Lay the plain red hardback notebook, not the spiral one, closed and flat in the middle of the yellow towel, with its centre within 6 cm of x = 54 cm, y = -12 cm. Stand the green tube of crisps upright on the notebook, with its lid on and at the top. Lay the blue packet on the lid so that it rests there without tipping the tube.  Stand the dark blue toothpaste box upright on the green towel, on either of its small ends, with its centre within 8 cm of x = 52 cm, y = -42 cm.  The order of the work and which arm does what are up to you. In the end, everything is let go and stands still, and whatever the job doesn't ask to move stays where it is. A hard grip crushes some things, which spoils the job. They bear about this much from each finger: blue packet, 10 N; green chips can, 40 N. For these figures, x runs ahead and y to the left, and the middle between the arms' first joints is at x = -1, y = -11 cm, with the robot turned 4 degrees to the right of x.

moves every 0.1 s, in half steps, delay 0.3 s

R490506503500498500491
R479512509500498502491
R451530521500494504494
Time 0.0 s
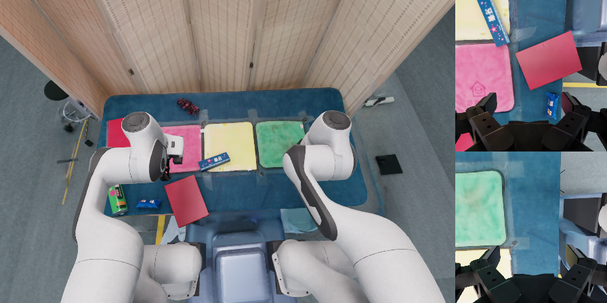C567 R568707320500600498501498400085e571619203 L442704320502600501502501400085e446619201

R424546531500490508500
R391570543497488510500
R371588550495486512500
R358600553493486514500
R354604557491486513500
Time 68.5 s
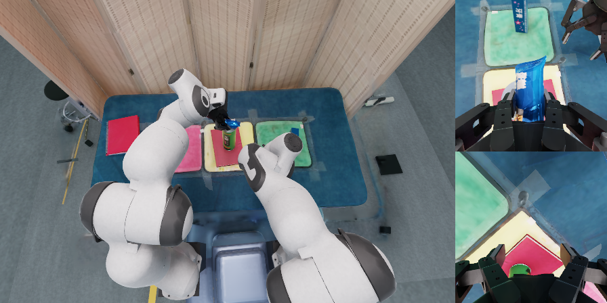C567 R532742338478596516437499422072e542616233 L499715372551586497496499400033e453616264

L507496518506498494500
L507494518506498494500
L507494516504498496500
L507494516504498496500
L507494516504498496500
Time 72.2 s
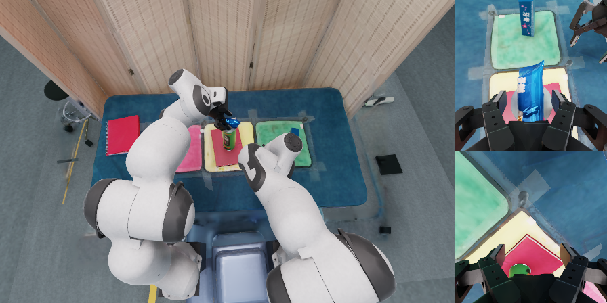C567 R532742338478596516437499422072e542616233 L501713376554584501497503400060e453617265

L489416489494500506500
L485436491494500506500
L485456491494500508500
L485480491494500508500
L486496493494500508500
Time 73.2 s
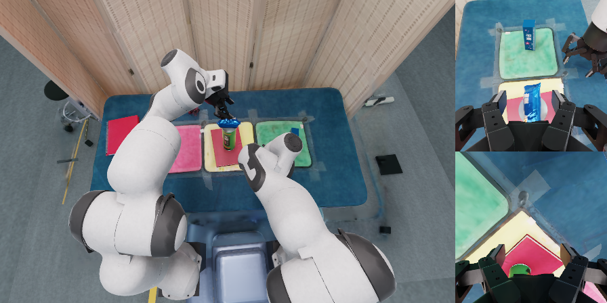C567 R532742338478596516437499422072e542616233 L502692376556583502497504400060e450614259

L492502498
hold
hold
L502502504
L502504504
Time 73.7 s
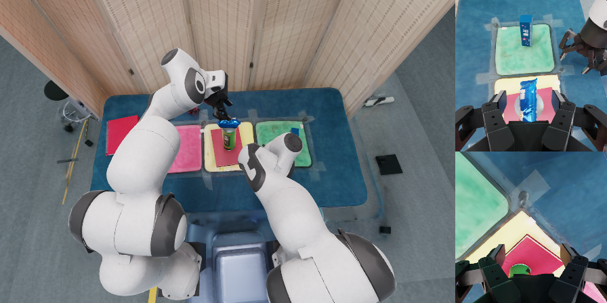C567 R532742338478596516437499422072e542616233 L500693375553585499497501400060e450614259

L502504504
L502504502
L500502502
hold
hold
hold
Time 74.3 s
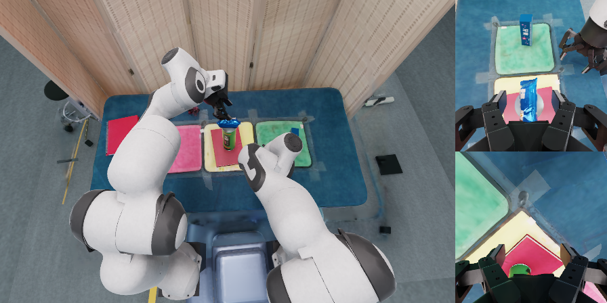C567 R532742338478596516437499422072e542616233 L500693375553585499497500400060e450615259

hold
hold
hold
hold
hold
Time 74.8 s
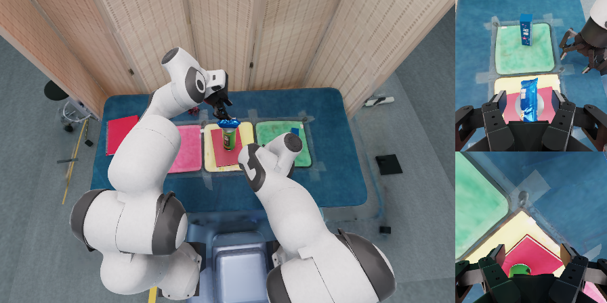C567 R532742338478596516437499422072e542616233 L501693375553585499497500400060e450615260

hold
hold
hold
hold
hold
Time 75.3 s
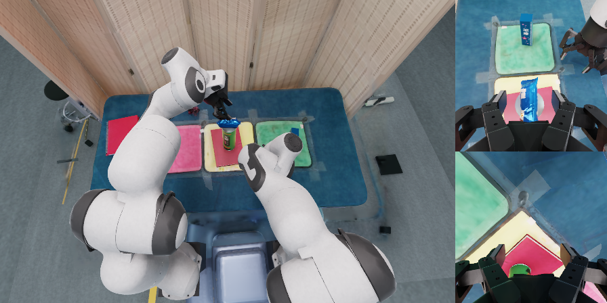C567 R532742338478596516437499422072e542616233 L500693375553585499497500400060e450615260

done
